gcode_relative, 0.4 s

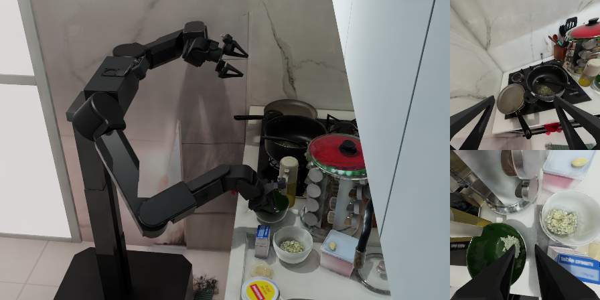R 562 -251 87, 58 11 -81, -1 -99 -14, 33. L 423 221 374, 94 0 -35, -12 -94 -31, 99. Camera 538 -1553 1206, -8 82 -56, 99 10 0

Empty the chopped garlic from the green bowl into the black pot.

T1 G91 G1 X1.5 Y1.2 Z-12.1 A0.0 B0.0 C0.1 S33.1
